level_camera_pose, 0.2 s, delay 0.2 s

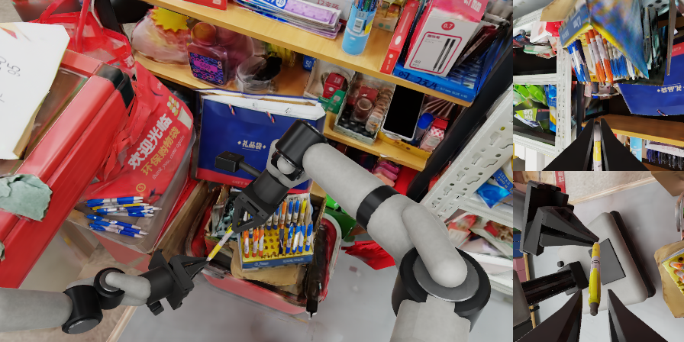R -16 775 313, -53 76 -38, 38 62 69, 20. L -91 862 265, 72 47 51, -58 0 81, 5. Camera 970, 2 87 49, 100 -2 0
R496694328447576462538562569020 L477715316572547551442500581005

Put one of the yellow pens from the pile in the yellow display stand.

R496694328447576461537561569021 L477715316572547551442500581001
